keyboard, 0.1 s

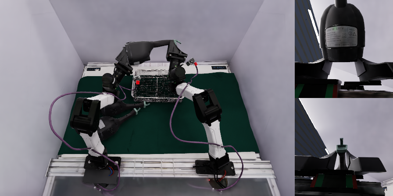R 113 610 746, 18 -48 86, -11 86 50, 33. L -145 616 685, 55 -37 75, -13 85 51, 73. Camera 964, -3 84 54, 100 4 0

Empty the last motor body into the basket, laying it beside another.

R> a2 f4 s3 k4 q1 l2 x33 L> a1 f7 s8 k3 q1 l2 x41
